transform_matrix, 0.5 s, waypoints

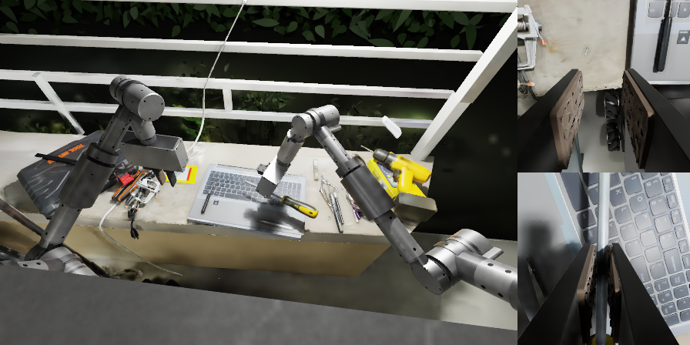R 527 32 85, 9 23 -97, 92 -39 -1, 7. L 480 319 150, 0 0 -100, -6 -100 0, 24. Base. Head 7 51. Camera 85 9 722, 62 7 -78, 12 -99 0
right matrix: 0.383 0.919 0.089 0.527 0.890 -0.393 0.231 0.032 0.248 -0.010 -0.969 0.085; gripper: 0.007
left matrix: 0.998 -0.060 0.005 0.480 -0.060 -0.998 0.004 0.319 0.004 -0.004 -1.000 0.150; gripper: 0.024
base: 0.000 0.000 0.000
head: 0.121 0.898

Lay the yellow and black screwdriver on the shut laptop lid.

right matrix: 0.133 0.991 0.021 0.496 0.958 -0.134 0.254 0.092 0.254 -0.013 -0.967 0.079; gripper: 0.000
left matrix: 0.998 -0.060 0.006 0.480 -0.060 -0.998 0.004 0.319 0.005 -0.004 -1.000 0.150
head: 0.120 0.897
